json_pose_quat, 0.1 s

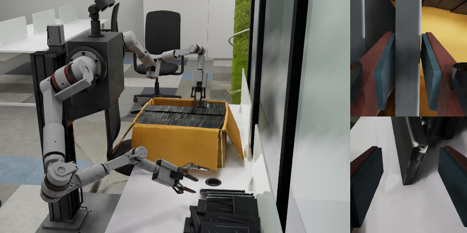R 440 -247 83, 73 40 -56, -15 -69 -70, 42. L 416 458 186, -4 -31 -95, -100 -4 6, 19. Camera 519 -1712 919, -10 93 -34, 99 10 0
{"right": {"position": [0.440, -0.247, 0.083], "rotation": [0.323, -0.854, 0.220, -0.343], "gripper": 0.042}, "left": {"position": [0.416, 0.458, 0.186], "rotation": [0.130, 0.716, -0.679, 0.094], "gripper": 0.019}}

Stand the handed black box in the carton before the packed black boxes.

{"right": {"position": [0.448, -0.243, 0.074], "rotation": [0.350, -0.854, 0.180, -0.341], "gripper": 0.037}, "left": {"position": [0.416, 0.459, 0.188], "rotation": [0.128, 0.717, -0.679, 0.095]}}
